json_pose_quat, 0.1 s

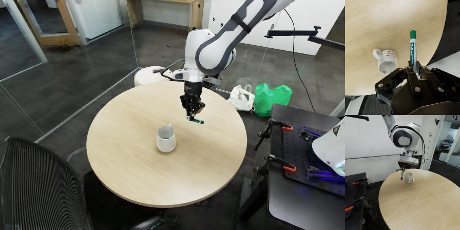R 549 38 214, -7 29 -95, -86 46 20, 17. Camera 404 554 741, 29 -66 -70, -92 -40 -1
{"arm": {"position": [0.549, 0.038, 0.214], "rotation": [0.044, -0.497, 0.855, 0.144], "gripper": 0.017}}

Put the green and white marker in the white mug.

{"arm": {"position": [0.588, 0.064, 0.222], "rotation": [0.122, -0.568, 0.790, 0.194], "gripper": 0.000}}
